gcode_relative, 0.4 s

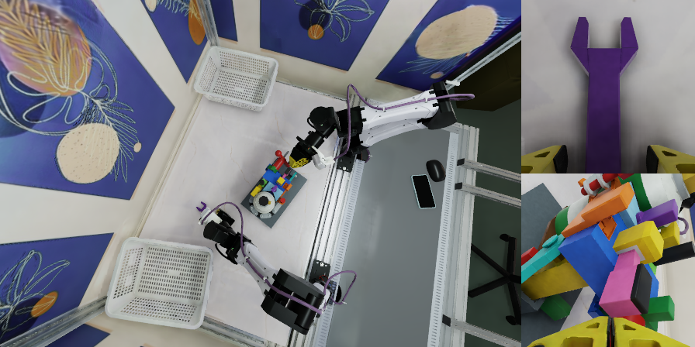R 244 -99 185, 39 84 -38, 60 8 79, 0. L 489 176 13, 65 -26 -71, -35 -94 2, 42. Camera 293 115 847, 8 -22 -97, -95 -31 -1

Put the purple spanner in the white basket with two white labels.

T1 G91 G1 X-0.2 Y0.0 Z-0.3
T2 G91 G1 X0.3 Y-0.1 Z-0.4 A0.0 B0.0 C0.0 S42.0
